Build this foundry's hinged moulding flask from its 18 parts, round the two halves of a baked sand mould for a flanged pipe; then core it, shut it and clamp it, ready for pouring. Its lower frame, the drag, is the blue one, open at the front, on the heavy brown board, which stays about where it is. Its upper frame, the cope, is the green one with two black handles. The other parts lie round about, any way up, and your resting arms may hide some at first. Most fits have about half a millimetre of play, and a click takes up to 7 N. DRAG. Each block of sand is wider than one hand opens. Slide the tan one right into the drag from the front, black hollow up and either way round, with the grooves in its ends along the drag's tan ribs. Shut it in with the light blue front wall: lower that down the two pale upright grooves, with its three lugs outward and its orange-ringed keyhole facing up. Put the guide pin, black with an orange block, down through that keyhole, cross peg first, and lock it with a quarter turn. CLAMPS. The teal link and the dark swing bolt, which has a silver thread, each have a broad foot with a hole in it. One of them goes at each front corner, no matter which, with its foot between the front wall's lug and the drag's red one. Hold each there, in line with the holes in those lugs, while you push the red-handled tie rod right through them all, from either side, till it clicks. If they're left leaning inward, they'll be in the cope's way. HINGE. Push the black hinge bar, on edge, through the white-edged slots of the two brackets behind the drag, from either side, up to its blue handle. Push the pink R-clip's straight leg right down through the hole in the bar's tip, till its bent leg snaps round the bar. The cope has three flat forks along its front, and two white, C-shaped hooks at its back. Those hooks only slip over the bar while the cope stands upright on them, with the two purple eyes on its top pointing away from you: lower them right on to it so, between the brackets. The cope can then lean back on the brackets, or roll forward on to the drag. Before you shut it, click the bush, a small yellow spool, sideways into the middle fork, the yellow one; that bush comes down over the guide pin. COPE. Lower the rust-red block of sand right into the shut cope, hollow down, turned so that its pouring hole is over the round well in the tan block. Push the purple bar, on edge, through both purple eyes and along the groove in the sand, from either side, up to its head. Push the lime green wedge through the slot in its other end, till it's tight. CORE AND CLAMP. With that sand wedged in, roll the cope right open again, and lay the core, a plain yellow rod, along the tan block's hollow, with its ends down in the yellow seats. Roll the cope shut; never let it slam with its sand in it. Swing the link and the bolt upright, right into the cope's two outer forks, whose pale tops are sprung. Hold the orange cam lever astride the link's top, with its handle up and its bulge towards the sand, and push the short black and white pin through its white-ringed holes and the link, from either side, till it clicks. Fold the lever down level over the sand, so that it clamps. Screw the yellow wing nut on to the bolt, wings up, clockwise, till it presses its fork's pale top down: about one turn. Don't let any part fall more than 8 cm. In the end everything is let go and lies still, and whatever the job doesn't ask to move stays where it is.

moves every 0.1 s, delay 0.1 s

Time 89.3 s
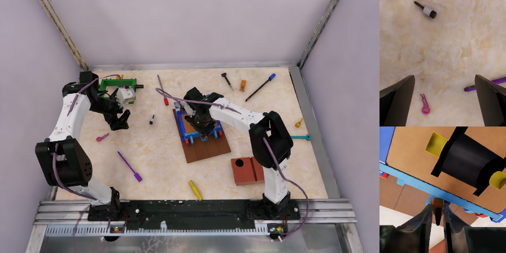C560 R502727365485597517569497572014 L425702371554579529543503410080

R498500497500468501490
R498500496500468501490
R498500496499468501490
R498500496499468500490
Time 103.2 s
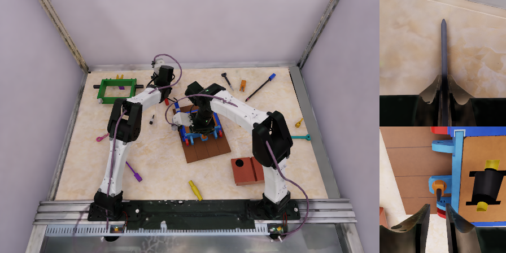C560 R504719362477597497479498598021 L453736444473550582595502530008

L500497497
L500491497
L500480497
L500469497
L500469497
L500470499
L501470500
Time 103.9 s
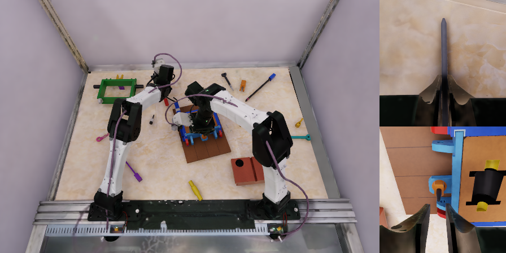C560 R504719362477597497479498598021 L453736443472553580595505530008

L501470502503500499492
L501470502504500499492
L502470503504500498492
L502471504505500498492
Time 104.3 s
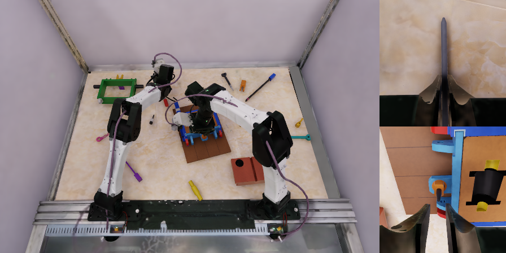C560 R504719362477597497479498598021 L452736442472555578595506530008

L502472506506500498492
L503473509507499498492
L503475510508499498492
L503480510507499498492
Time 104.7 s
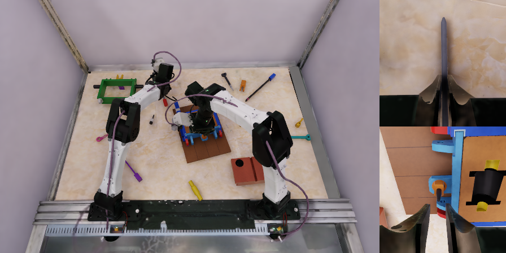C560 R504719362477597497479498598021 L452733441472556578595506529008

L502486509506499498492
L502490508505499499492
L501494506504499499492
L501496504
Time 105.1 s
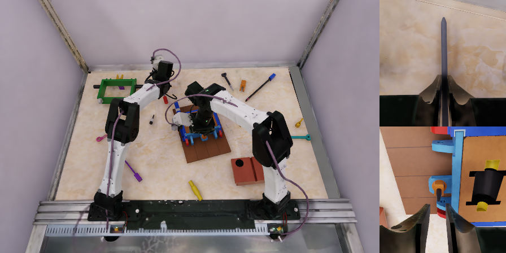C560 R504719362477597497479498598021 L453729443473553580595504530008

L500499502
hold
hold
L499502499
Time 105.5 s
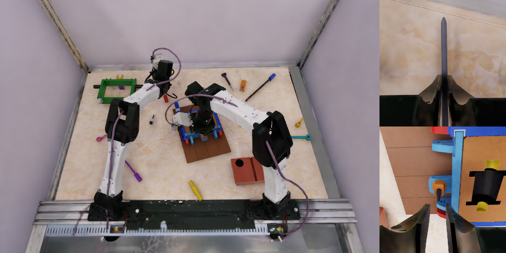C560 R504719362477597497479498598021 L453729444473552581595503530008

L499502499
L500503499
L500502499
L500502499
L500502499
L500502499
R515501500500501498512 L500503499
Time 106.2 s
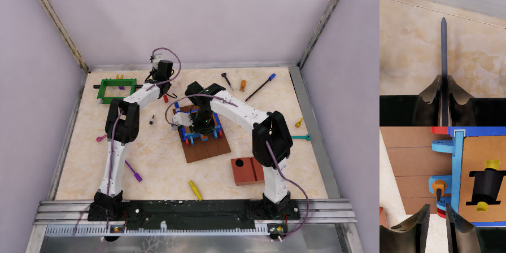C560 R504719362477597497479498598021 L453728444472552581595503531008

R530503500501502495512 L500502499
R541503501501503494509 L499502499
R546498504504503494500 L500502499
R545491507506502495500 L500502499
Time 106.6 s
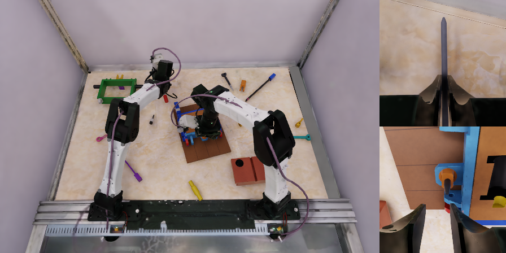C560 R513723361483598494482503598032 L453728444472552581595503531008

R545490506507501495500 L500502499
R546493506506501494500 L500502499
R547496505505501493500 L500502499
R547497505505501493500 L500502499
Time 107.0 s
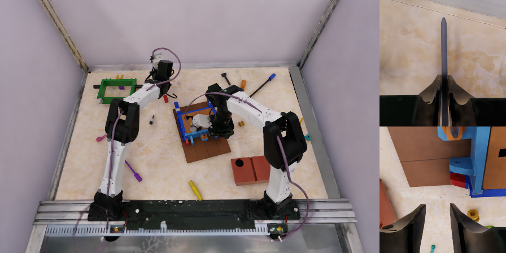C560 R527723362489599496487502599032 L453728444472552581595503531008

R548497506505501492500 L500502499
R548496505505500492500 L499502499
R548495506506500492500 L499502500
R548496505505500492500 L500502499
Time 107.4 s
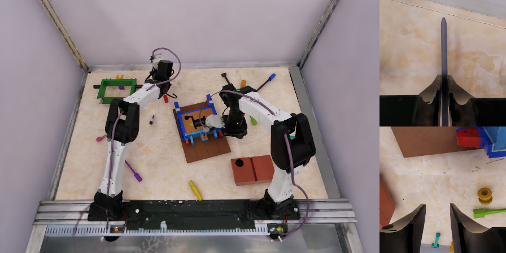C560 R542725362496600497491502600032 L453728444472552581595503531008

R548496505505500492500 L500502499
R548497506505500492500 L500502499
R549498505505500491500 L500502500
R549497505505500491500 L500502499
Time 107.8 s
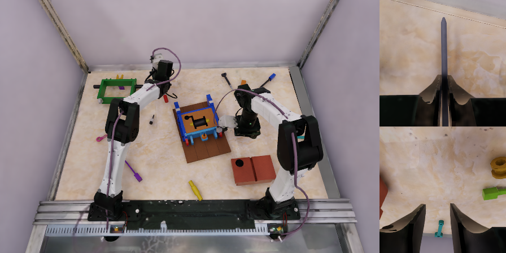C560 R557726363503600499495501600032 L453728444472552581595503531008

R549497505504500491500 L500502499
R549496506504500491500
R549497506504500491500
R549497505504499490500
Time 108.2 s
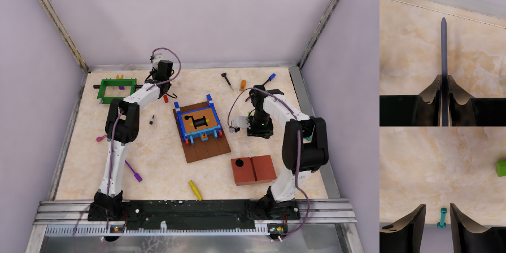C560 R571728364509600500499500600032 L453728444472552581595503531008

R550497504504499490500
R550497505504499490500
R547496505504499490500
R535495506503499491500
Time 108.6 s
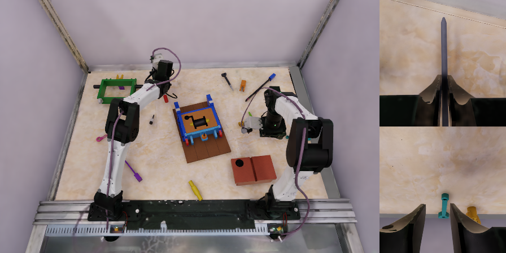C560 R586730364516599501502499600032 L453728444472552581595503531008

R529495505502498492500
R525496504502498493500
R525498503501499494500
R524498502501500494500
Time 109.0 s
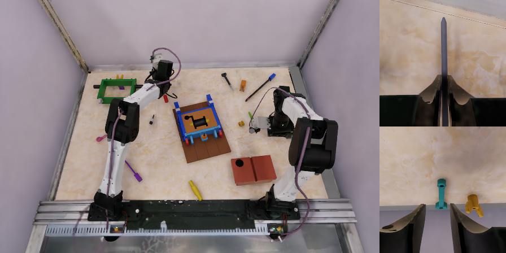C560 R595729365521598503503496600032 L453728444472552581595503531008

R520499502500499494500
R516500501499499495500
R514501501499499495500
R514502500499499496500
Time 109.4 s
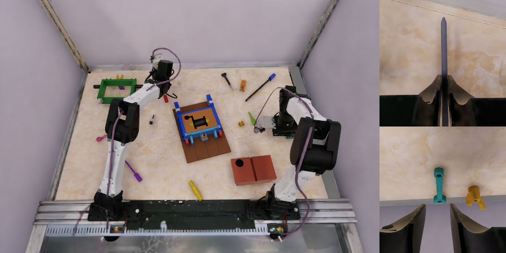C560 R600729366524597505504494600032 L453728444472552581595503531008

R514502500499499496500
R514502500498500496500
R510502499498500496500
R507502500498499497500
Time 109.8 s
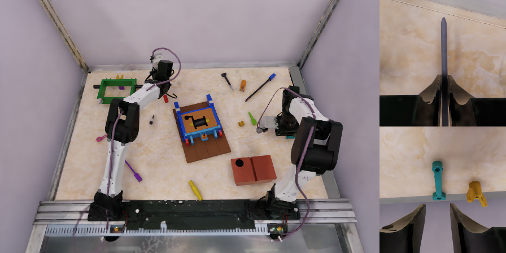C560 R603729366525597505504494600032 L453728444472552581595503531008

R505500501499499497500
R504500500499499497500
R504500500499499497500
R504500500499499497500
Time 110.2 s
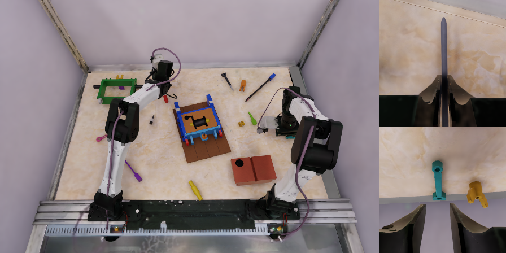C560 R603729366526596505504494600032 L453729444472552581595503531008

R503500499
R502501499
R501502499
hold
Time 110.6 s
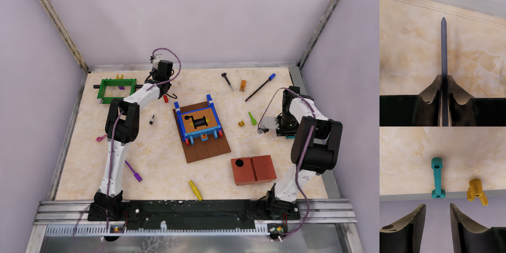C560 R604729366528596505503494600032 L453729444472552581595503531008

hold
hold
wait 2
R501509500
R502516500502500500500
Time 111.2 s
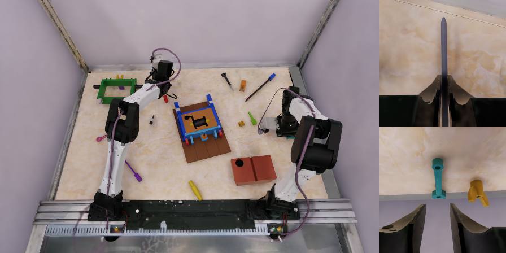C560 R604730366528596504503495600032 L453729444472552581595503531008

R503520500503500499500
R503517502504500499500
R504512506504501499500
R505509508505501499500
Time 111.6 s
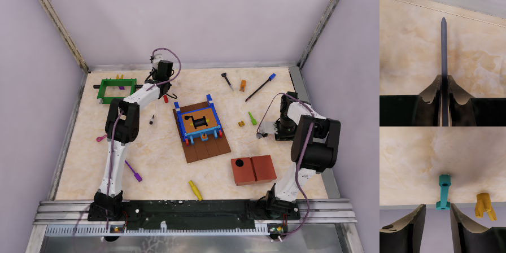C560 R604736365529596505502494600032 L453729444472552581595503531008

R505509506504501499500
R504507504
R503506504
R503506504
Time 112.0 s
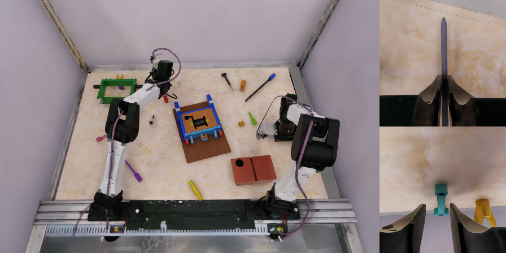C560 R605739365529595506503492600032 L453729444472552581595503531008

R503508503
R503506501
R503503502
R502500502
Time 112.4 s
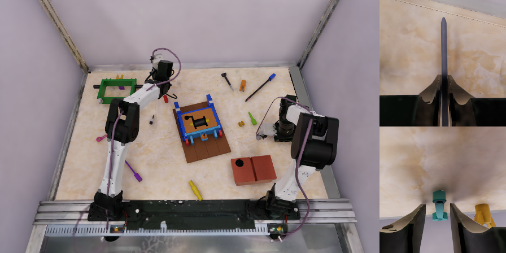C560 R605741366529595507503492600032 L453729444472552581595503531008

hold
hold
hold
R501501500500500500468
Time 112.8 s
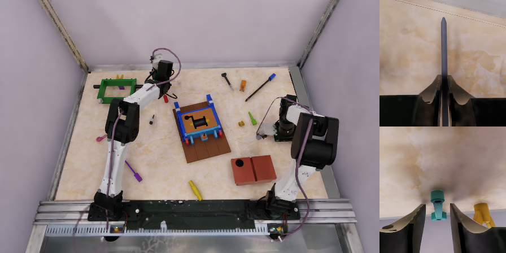C560 R606740366530595508503491600032 L453729444472552581595503531008

R501501500500500500468
R500501500500500501479
R500501500500500501491
R500500500500500501491
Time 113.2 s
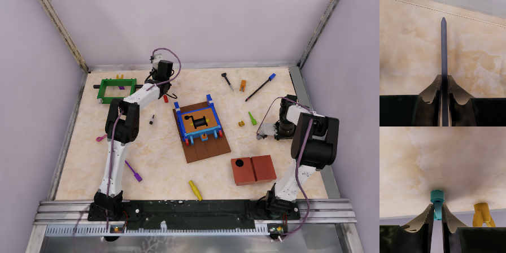C560 R606741366530595508503491600010 L453729444472552581595503531008

R500500500500500501491
R499494500
R498488501
R498477500
R499466501
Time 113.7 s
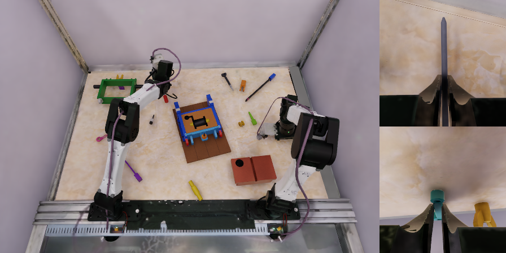C560 R606740366530595507503491600010 L453729444472552581595503531008

R499466503
R500470504
R500477503503500499491
R499482502
